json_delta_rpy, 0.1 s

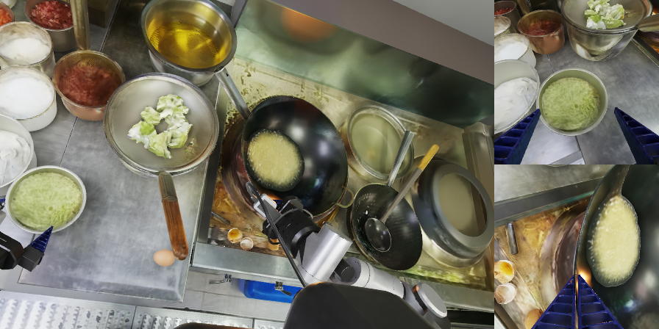R 402 -126 125, 61 18 -77, 76 -42 50, 5. L 244 421 187, 77 -29 -57, -36 -93 -1, 103. Camera 112 224 963, 40 -28 -87, 10 -93 35

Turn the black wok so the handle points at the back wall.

{"right": {"position": {"x": 3.0, "y": 5.3, "z": 0.5}, "rotation": {"roll": 0.0, "pitch": 0.3, "yaw": -2.2}, "grip": 0.00}}
